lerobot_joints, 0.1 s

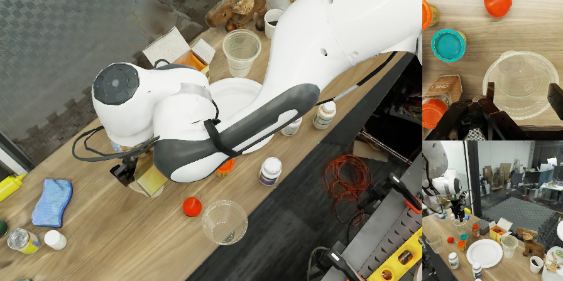R joints -16 55 49 -95 -50 125 51, 608 283 133, -2 0 -100, 0 100 0, 58. Camera 289 415 989, 29 -29 -91, -71 -71 0
{"j1.pos": -16.0, "j2.pos": 55.0, "j3.pos": 49.1, "j4.pos": -95.2, "j5.pos": -50.0, "j6.pos": 125.1, "j7.pos": 51.3, "grip.pos": 72}

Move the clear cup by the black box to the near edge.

{"j1.pos": -14.1, "j2.pos": 58.3, "j3.pos": 46.8, "j4.pos": -93.4, "j5.pos": -52.5, "j6.pos": 127.4, "j7.pos": 52.3, "grip.pos": 72}
